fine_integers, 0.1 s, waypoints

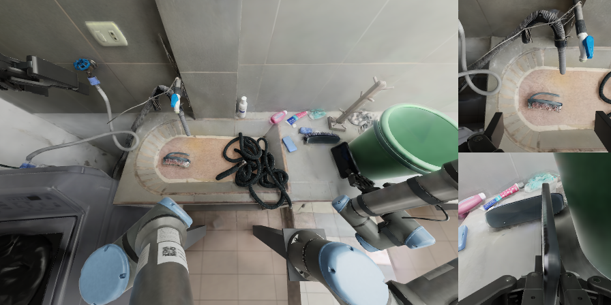R 327 -598 67, 91 12 -40, 1 -96 -29, 13. L 375 357 517, 46 -2 -89, 1 -100 3, 87. Camera 120 -1 750, 41 0 -91, 0 -100 0
32710,-59802,6656,-24280,2211,-15583,1292,37466,35694,51718,30302,250,7414,8736

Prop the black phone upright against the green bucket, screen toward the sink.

33015,-60193,6629,-24464,2092,-15753,36,37467,35695,51722,30302,250,7414,8741
